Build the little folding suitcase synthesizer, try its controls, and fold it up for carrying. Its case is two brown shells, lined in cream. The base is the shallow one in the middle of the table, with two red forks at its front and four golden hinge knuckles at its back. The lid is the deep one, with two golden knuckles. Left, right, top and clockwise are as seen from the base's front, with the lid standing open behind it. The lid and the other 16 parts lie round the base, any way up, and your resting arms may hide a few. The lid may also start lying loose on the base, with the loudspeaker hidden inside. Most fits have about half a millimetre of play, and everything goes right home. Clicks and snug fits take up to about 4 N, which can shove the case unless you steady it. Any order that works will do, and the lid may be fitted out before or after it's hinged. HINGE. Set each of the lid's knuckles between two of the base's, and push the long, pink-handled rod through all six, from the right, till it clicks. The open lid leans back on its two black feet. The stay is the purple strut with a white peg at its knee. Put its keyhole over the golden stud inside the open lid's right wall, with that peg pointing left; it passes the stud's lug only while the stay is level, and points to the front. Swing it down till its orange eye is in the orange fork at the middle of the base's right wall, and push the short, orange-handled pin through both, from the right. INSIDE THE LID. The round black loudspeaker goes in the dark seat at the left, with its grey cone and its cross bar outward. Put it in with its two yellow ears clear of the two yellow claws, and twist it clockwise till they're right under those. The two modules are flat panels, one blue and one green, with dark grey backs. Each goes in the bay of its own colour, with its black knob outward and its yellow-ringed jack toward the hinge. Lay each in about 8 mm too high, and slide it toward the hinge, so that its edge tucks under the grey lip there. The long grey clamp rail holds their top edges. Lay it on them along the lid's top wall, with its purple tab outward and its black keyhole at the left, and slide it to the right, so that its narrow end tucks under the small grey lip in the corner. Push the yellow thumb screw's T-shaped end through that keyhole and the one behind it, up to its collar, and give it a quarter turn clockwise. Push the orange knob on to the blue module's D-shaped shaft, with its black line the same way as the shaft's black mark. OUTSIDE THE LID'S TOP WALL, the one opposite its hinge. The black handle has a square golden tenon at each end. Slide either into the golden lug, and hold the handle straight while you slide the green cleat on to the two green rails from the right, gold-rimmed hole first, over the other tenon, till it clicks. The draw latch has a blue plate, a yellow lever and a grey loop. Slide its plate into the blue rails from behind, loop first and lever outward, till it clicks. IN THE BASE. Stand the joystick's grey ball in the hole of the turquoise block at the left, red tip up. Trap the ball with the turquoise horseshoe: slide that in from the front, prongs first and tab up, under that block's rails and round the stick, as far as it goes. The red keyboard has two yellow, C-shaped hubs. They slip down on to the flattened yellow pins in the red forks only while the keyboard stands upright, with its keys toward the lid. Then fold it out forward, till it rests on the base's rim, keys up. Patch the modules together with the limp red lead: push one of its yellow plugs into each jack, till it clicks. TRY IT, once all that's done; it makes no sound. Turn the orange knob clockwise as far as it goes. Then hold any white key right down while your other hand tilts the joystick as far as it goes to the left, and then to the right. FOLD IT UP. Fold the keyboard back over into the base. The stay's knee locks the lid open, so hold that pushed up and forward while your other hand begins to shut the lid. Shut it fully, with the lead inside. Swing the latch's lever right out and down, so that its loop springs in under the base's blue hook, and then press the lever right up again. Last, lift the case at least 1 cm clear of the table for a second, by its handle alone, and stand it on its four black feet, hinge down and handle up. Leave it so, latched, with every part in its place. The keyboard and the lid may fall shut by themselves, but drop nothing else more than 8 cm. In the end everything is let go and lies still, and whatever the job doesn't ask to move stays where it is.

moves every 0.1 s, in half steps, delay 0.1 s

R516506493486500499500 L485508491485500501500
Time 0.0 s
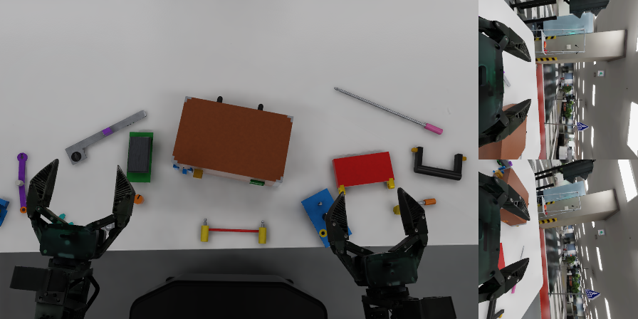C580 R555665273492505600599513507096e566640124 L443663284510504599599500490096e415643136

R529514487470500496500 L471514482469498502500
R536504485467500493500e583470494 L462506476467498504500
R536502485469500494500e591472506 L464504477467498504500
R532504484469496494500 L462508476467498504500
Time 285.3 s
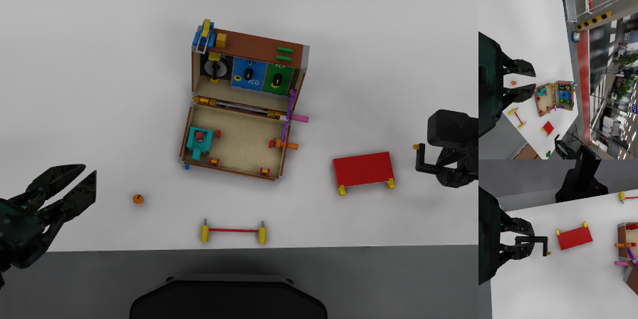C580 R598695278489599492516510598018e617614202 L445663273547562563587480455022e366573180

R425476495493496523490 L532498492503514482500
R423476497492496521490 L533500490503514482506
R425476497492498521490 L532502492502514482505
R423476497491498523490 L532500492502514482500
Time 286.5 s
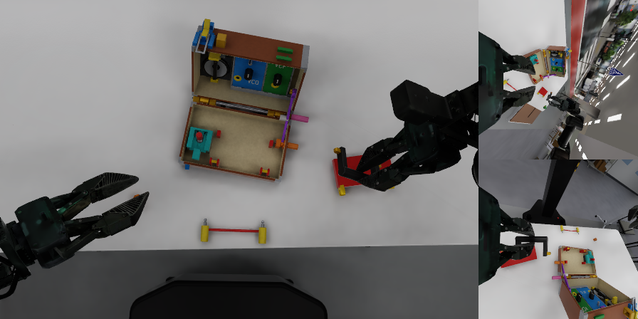C580 R553683273447580472502534594018e609619210 L467660266584532544554455429033e366590184

R428478492491498523490e486500520 L534500494503514484500
R434480495492498519490 L534498492503514482500
R428480494490496520490 L534498492502514482500
R426478494489496522490 L534498494502514482500
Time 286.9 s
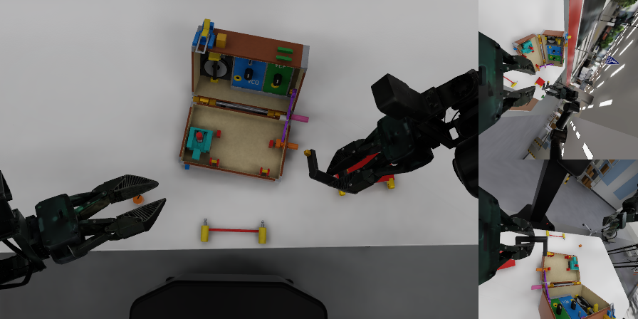C580 R539679271436568466494540591018e605621214 L475659264592520534540450423033e368599186

R428476494491498523490 L519500498502508490500
R428476494491498523490e480508517 L504502503
R428480492489498522490e478506518
R432482493492498521490
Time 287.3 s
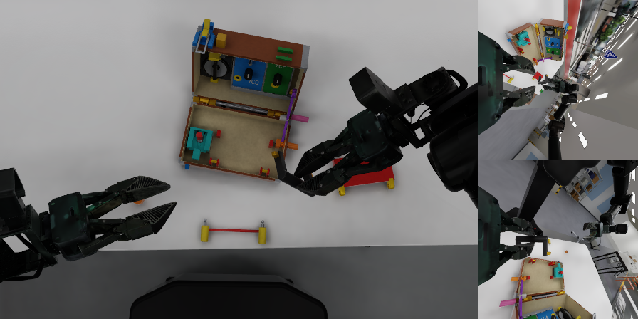C580 R525675270427556461487545588018e600624217 L477659264594516531535449421033e369604187

R428480492492498521490
R428478492489498522490
R428478494489498522490
R430478492491498523490
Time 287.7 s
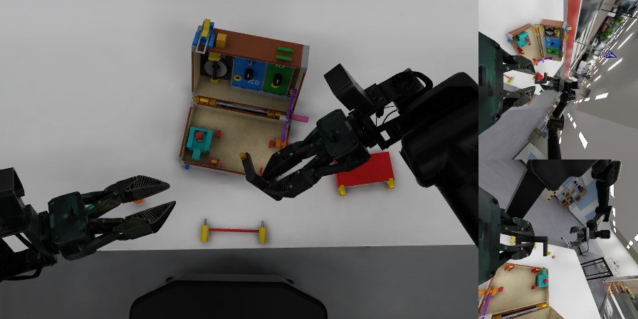C580 R511672268420541457479548585018e594627219 L477659264594516531535449421033e369604187

R434478493492498521490
R458486496495498513490e482502511
R466488497496498511490e487498512
R468490498496498509490
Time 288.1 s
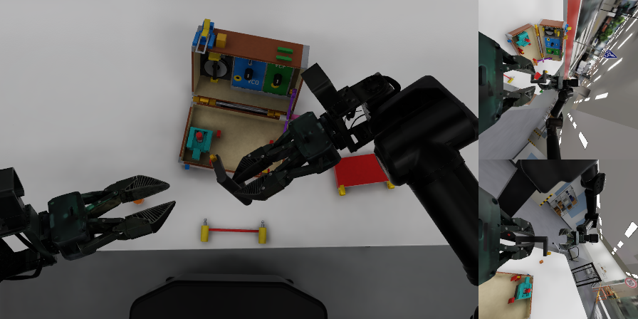C580 R499668267416528454471550582018e588630221 L477659264594516531535449421033e369604187

R466490497496500509490
R472490497496500509490
R478492498496500507490
R480490498499498506490
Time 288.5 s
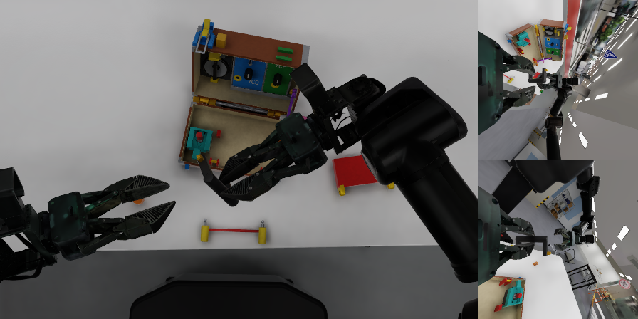C580 R494667266415522453468550580018e585631222 L477659264594516531535449421033e369604187

R484490499499498506490
R484492499499500506490
R484492499499500506490
R484492499499500506490e496494507
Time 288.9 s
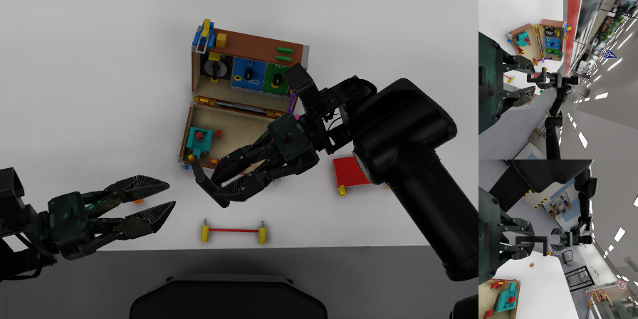C580 R491666266414519452466550580018e583632223 L477659264594516531535449421033e369604187

R490492500e498492508
hold
hold
hold
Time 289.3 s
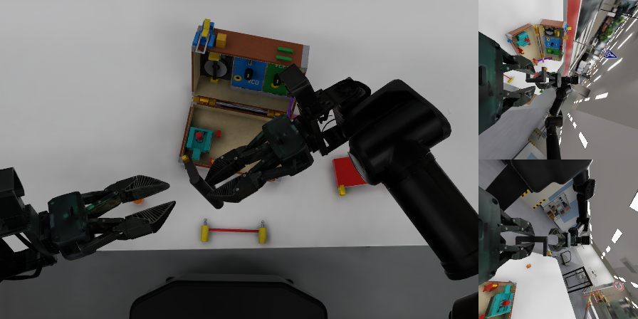C580 R489665265414517452466550580018e583632223 L477659264594516531535449421033e369604187

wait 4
L519502506
L533506511500502500500
L531504510
L522504512500502498496
L520504510
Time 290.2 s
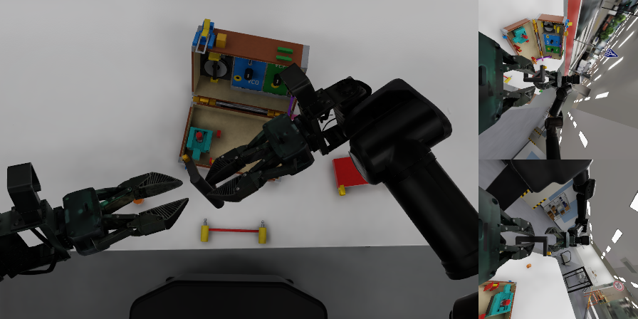C580 R489665266414517452466550580018e583632224 L483660266594515530534449421033e371609189

L519504508
L515502507
L509502504
L509504504
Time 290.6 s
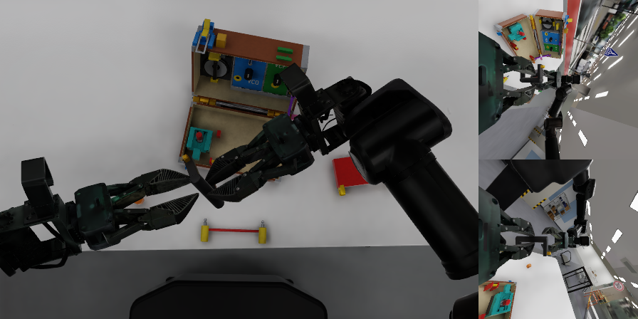C580 R489665266414517452466550580018e583632224 L486661267594515530533449420030e372612190

L511504504
L513504505
L508504502
L502502500500500500470
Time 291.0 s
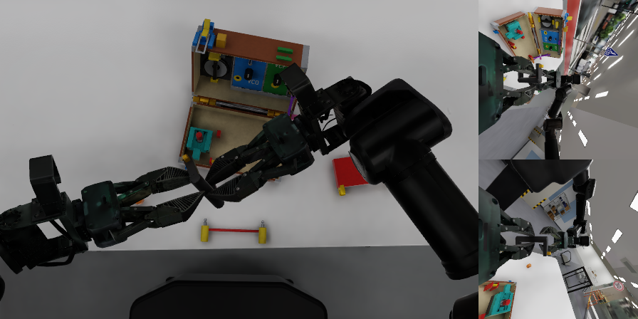C580 R489665266414517452466550580018e583632224 L488661268594515530533449420030e373614191

L500502500500500502470
L500502500500500502479
L500502500500500500483
L500502500500500500483
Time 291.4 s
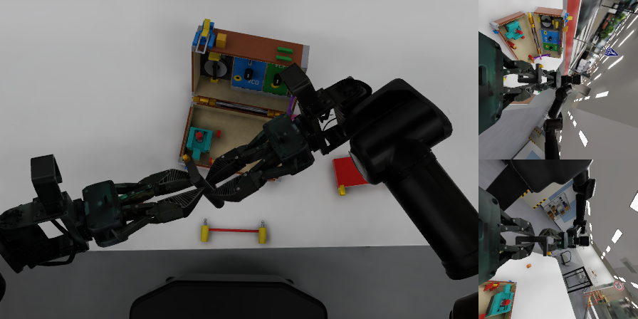C580 R489665266414517452466550580018e583632224 L488661268594515530533449420018e373614191

L500502500500500500483
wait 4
R500500500500498500515
R500500500500498500515
R500500500500500500513
R500502498500500500506
hold
